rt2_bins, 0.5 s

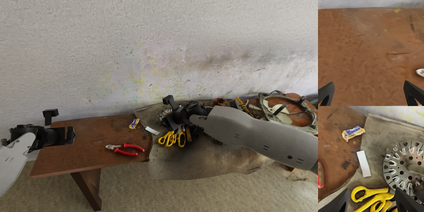R 655 21 144, 52 48 -71, 67 -74 -1, 59. L 556 463 154, 62 5 -78, 10 -100 1, 89. Base. Camera 154 61 693, 74 0 -67, 0 -100 0

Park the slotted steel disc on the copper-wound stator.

0 142 99 126 139 124 100 86 128 128 128 128 128 128 2 128 128 128
